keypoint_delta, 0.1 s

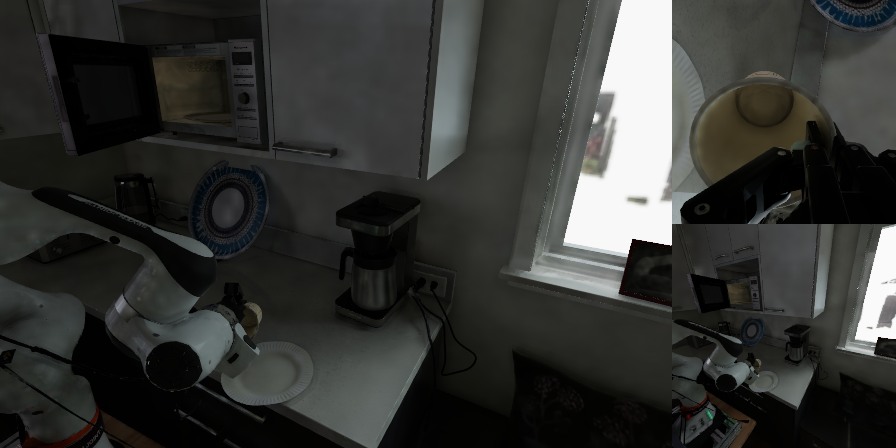R -210 478 722, 1 34 94, 3 -94 34, 10. Camera 712, 0 37 93, 100 0 0

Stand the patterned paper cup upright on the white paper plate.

R526534481495511495493504500
